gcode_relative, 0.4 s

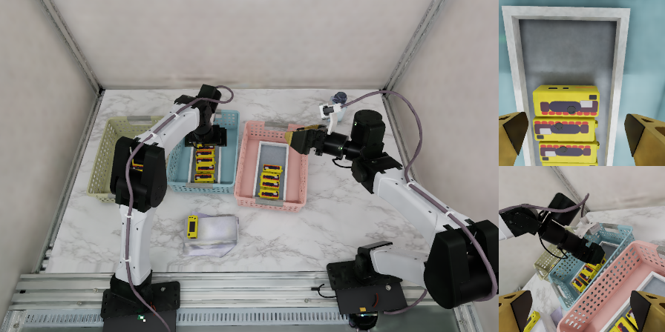R 330 -136 240, 56 80 -22, 57 -57 -60, 82. L 452 107 54, 24 -3 -97, -9 -100 1, 77. Camera -118 41 856, 50 -7 -86, -11 -99 1

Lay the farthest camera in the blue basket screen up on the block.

T1 G91 G1 X0.0 Y0.0 Z0.0 A0.0 B0.0 C0.0 S82.5
T2 G91 G1 X0.2 Y0.2 Z0.2 A-0.1 B0.3 C0.3 S77.4
